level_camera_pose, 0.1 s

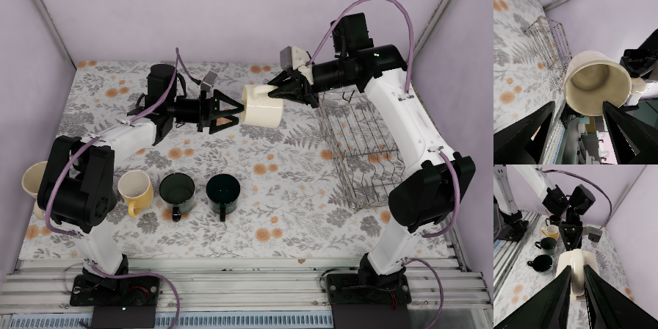R 85 595 541, -88 47 10, -2 -23 97, 17. L 5 693 547, 99 14 6, 15 -96 -23, 71. Camera 939, 4 86 51, 100 -4 0
R521649385412547510498477597017 L501673387599514506515404477071

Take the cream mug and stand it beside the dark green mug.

R520647384410542505495478597000 L504676390598515511517404480071
